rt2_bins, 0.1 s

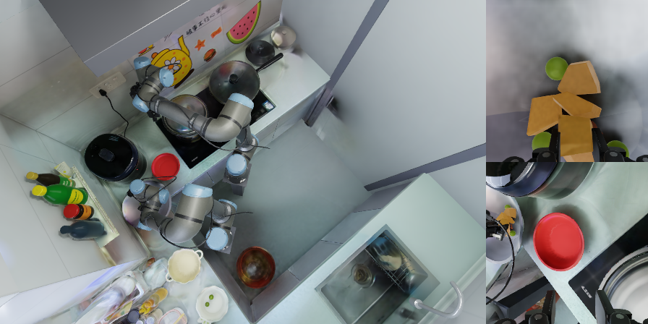R 483 -332 349, -6 47 -88, 11 -87 -47, 40. L 472 128 46, 7 22 -97, -31 -92 -23, 30. Camera -124 130 1582, 6 -26 -96, -97 -24 0

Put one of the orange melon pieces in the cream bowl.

0 128 128 128 128 128 128 138 128 128 129 128 128 128 166
